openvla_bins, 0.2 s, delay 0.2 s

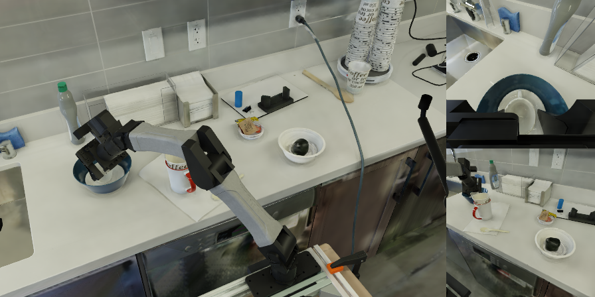R -369 70 1262, -62 30 73, 51 -56 66, 74. Camera 921, -1 -76 -65

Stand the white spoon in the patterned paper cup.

148 118 114 117 141 135 255
